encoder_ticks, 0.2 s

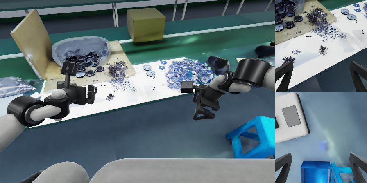R joints -36 75 -48 -139 16 55 -46, 400 -176 172, 7 24 -97, 97 -26 0, 89. L joints 52 79 65 -147 93 30 16, 455 273 236, 85 -18 -50, -20 -98 0, 89. Torso joints 649. Base. Camera 65 59 622, 69 0 -72, 0 -100 0
1636,2906,1502,468,2227,2679,1521,89,2641,2950,2782,372,3105,2386,2233,89,649,0,0,2048

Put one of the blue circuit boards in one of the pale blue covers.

1636,2905,1502,468,2227,2679,1521,89,2641,2950,2782,372,3105,2386,2233,89,649,10,-2,2051
